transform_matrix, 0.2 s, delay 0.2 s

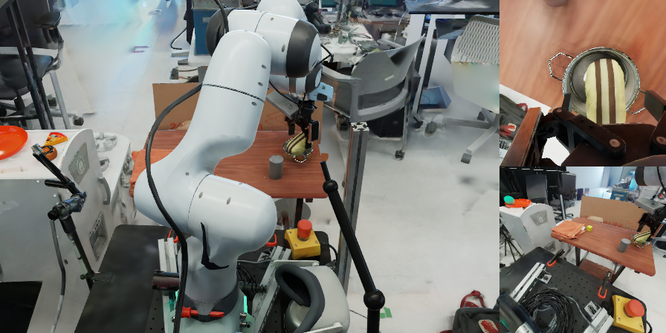R 650 -195 49, -2 1 -100, 82 57 -1, 87. Camera -554 -116 845, 80 6 -60, 7 -100 0
matrix: -0.568 0.823 -0.018 0.650 0.823 0.569 0.010 -0.195 0.018 -0.009 -1.000 0.049; gripper: 0.087

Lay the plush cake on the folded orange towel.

matrix: -0.565 0.825 -0.012 0.648 0.825 0.565 0.004 -0.197 0.010 -0.008 -1.000 0.046; gripper: 0.084
